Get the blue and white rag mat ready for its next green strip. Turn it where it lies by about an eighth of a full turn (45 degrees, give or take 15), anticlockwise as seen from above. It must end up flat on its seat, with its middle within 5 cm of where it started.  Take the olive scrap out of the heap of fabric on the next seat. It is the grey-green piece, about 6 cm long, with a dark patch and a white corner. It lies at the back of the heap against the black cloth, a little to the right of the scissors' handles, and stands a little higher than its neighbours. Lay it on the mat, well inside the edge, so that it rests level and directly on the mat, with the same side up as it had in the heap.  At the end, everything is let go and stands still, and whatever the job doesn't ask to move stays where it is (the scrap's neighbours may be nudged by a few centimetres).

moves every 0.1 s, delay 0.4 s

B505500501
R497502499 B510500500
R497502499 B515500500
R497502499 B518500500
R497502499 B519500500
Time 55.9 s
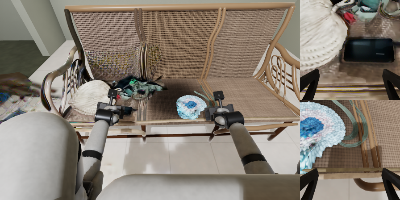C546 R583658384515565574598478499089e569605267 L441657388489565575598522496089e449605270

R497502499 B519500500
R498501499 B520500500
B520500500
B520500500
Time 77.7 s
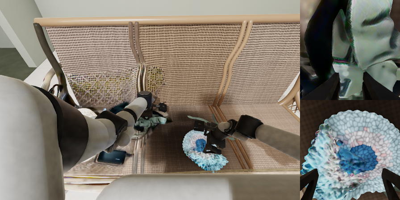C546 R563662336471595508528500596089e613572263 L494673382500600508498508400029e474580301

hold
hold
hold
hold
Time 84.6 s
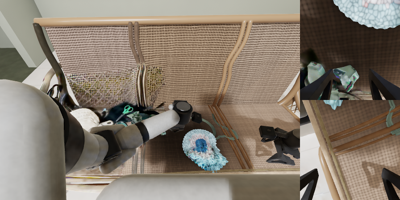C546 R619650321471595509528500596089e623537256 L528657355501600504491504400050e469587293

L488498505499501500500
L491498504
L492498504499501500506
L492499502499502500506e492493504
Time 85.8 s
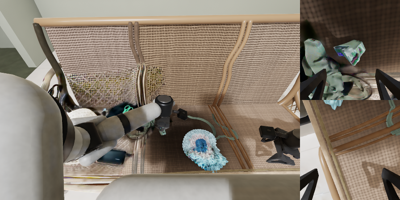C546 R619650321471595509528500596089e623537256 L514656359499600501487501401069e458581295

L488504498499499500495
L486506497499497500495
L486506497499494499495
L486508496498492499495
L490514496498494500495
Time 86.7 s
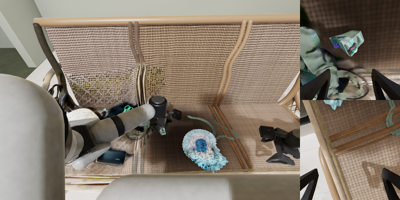C546 R619650321471595509528500596089e623537256 L508658358501600500493500400057e455582293

L509507501500500500495
L511501503500500500495
L511499503500500500495
L510498503500500500495
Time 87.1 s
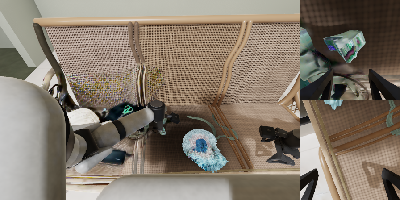C546 R619650321471595509528500596089e623537256 L507665357500600499495499400049e456584292

L511498503500500500495
L511498504500499501495
L511498505499499501495
L512498505499501500495
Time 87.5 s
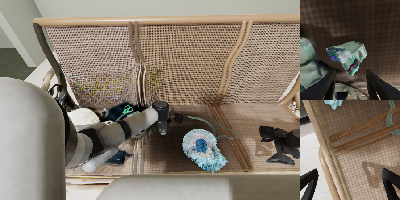C546 R619650321471595509528500596089e623537256 L511665358501600500494500400041e460585293

L512498504500504500495
L511497503500510500495
L508496503500514501495
L503498502500511501500
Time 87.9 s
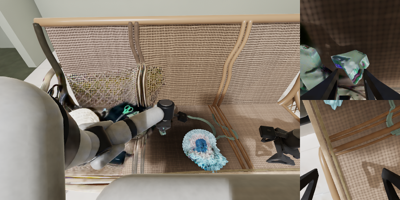C546 R619650321471595509528500596089e623537256 L516664359501600500495500400034e464584294

L502498501500512501518
L504498501499516501519
L503497501499515502522
L500498501500511502512
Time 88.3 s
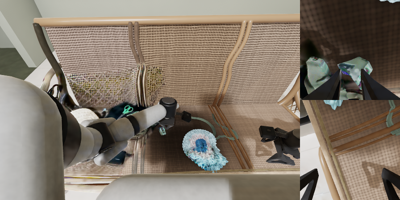C546 R619650321471595509528500596089e623537256 L521662360502600500482501402027e466583296

L499500500500506501507
L496502500
L496502501
L497502501
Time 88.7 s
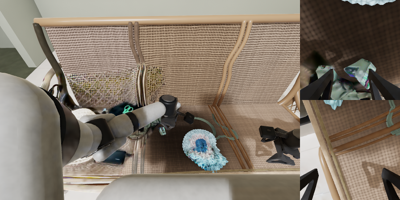C546 R619650321471595509528500596089e623537256 L524661361502600500463501407052e466581297

L497502501
L498501500
hold
hold
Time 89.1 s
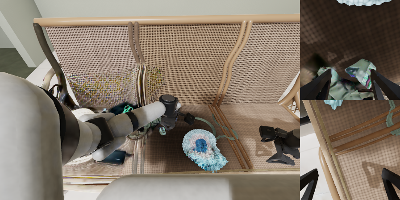C546 R619650321471595509528500596089e623537256 L524661361502600500460501408055e465580297

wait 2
L500498500500500500481
L500495500500500500481
L497491500500500500461
L497487499500500500473
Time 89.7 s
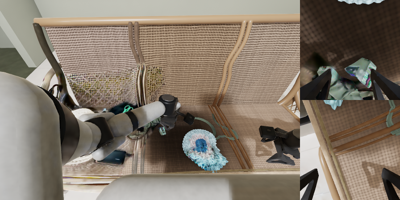C546 R619650321471595509528500596089e623537256 L524661361502600500460501408055e465580298

L486492496500500500484
L478499494
L469505492
L469505491
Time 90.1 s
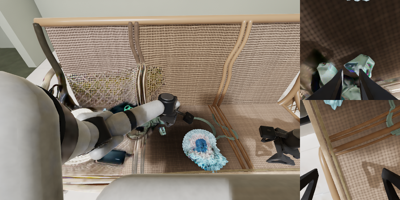C546 R619650321471595509528500596089e623537256 L522658361501600500460500408013e463579298

L476506492
L480510492
L490517494
L498519496
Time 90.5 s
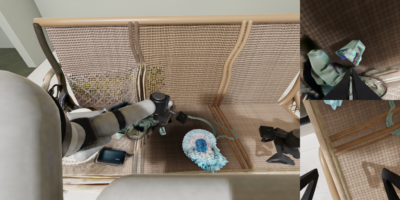C546 R619650321471595509528500596089e623537256 L513656359500600500460500408003e455578296

L503515497
L505513498
L504512500
L503512499
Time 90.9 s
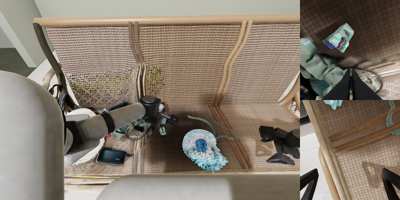C546 R619650321471595509528500596089e623537256 L505660357499600500460500408003e449578293

L503511499
L504508500
L503509500
L503510500
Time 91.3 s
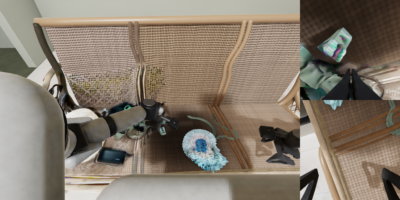C546 R619650321471595509528500596089e623537256 L506664356500600499460499409003e451579293

L503510499
L504507499
L504504500
L503503500
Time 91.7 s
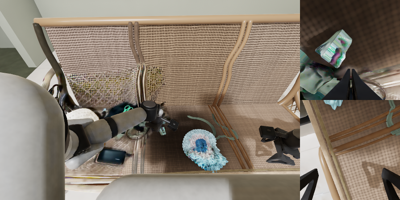C546 R619650321471595509528500596089e623537256 L506667356500600499460499409003e452580293

L502503500
L502503500
L502502500
L501502500
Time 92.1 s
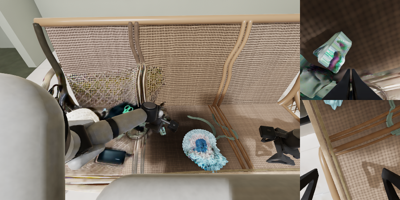C546 R619650321471595509528500596089e623537256 L506668356500600499460499409003e453581293

hold
hold
hold
hold
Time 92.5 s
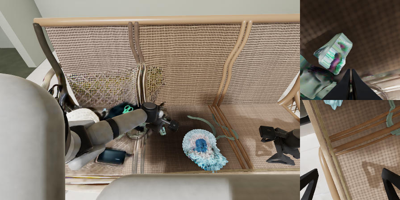C546 R619650321471595509528500596089e623537256 L506668356500600499460500409003e453581293

hold
L502501500
L504501501
L508501501
L510501502
L511499502
L510498503
L510497503
L509497503
L510497504
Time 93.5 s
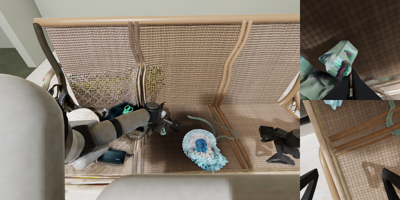C546 R619650321471595509528500596089e623537256 L510668357501600500459500409003e455582293

L510497505
L511497505
L511497506
L511494505500500500517
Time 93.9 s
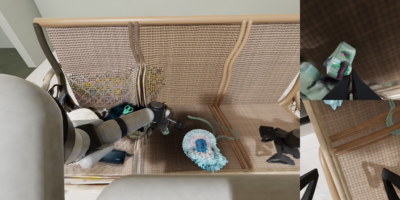C546 R619650321471595509528500596089e623537256 L514668357501600500459500409003e459582294

L510491505500500500517
L509489505500499501534
L508488505500499501525
L506489504500500501526
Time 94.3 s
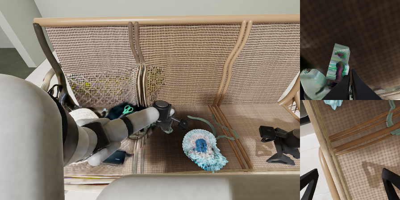C546 R619650321471595509528500596089e623537256 L519668358501600499459500409006e463582296

L504491503500500500514
L503494502501500500508
L501497501
L501497501
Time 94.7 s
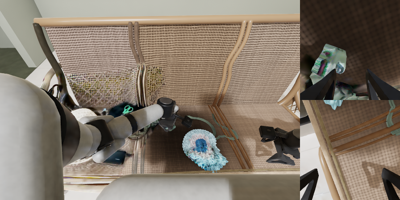C546 R619650321471595509528500596089e623537256 L522664360501600499459500409044e465581297

L501497501
L501497501
L501498501
hold
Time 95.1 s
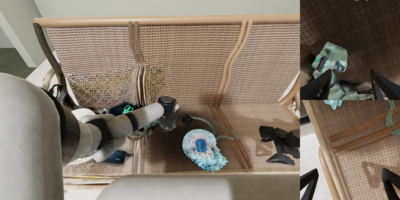C546 R619650321471595509528500596089e623537256 L523663360501600499460500408055e465581297

hold
hold
hold
L501501502
L503502504
